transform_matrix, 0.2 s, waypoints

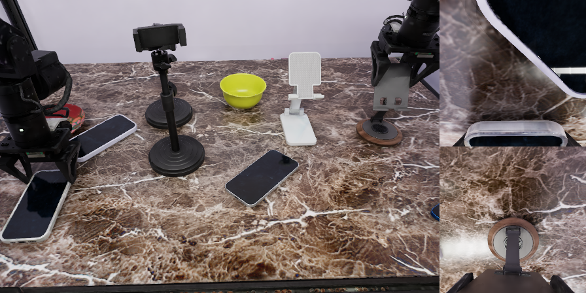R 392 -331 120, 11 0 -99, -9 -100 -1, 68. L 243 346 15, -13 0 -99, 1 -100 0, 76. Camera -157 32 435, 75 -1 -66, -2 -100 -1
right matrix: 0.990 -0.092 0.106 0.392 -0.092 -0.996 -0.002 -0.331 0.106 -0.008 -0.994 0.120; gripper: 0.068
left matrix: 0.991 0.006 -0.131 0.243 0.006 -1.000 -0.002 0.346 -0.131 0.001 -0.991 0.015; gripper: 0.076

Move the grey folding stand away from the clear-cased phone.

left matrix: 0.992 0.008 -0.130 0.243 0.009 -1.000 0.005 0.346 -0.130 -0.006 -0.992 0.018; gripper: 0.062
